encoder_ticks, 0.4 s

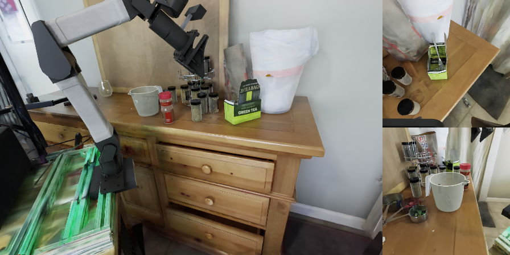R joints 0 78 93 -57 -1 0, 337 2 229, 74 2 -67, 1 -100 -2, 74. Camera 119 -593 355, 26 85 -46, 94 -33 -8
2049,2934,3106,1396,2040,2051,74

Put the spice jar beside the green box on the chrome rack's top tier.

2052,2850,2937,1585,1923,1987,74
